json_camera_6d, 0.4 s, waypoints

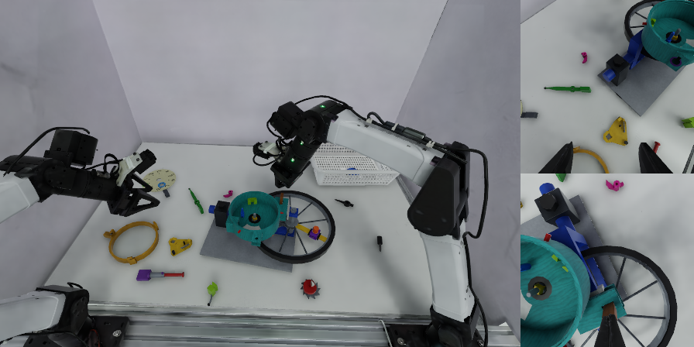R 52 27 689, -31 58 75, 59 -51 63, 0. L -273 55 618, 59 23 77, 57 56 -60, 48. Camera 666, 2 -75 -66
{"right": {"position": [0.052, 0.027, 0.689], "rotation": [-0.747, -0.639, 0.180, 0.587, -0.508, 0.631], "gripper": 0.000}, "left": {"position": [-0.273, 0.055, 0.618], "rotation": [0.572, -0.796, -0.195, 0.572, 0.558, -0.601], "gripper": 0.048}}

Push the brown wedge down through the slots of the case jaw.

{"right": {"position": [0.061, 0.046, 0.697], "rotation": [-0.765, -0.595, 0.246, 0.601, -0.522, 0.605], "gripper": 0.000}, "left": {"position": [-0.273, 0.055, 0.618], "rotation": [0.572, -0.796, -0.195, 0.572, 0.558, -0.601], "gripper": 0.048}}
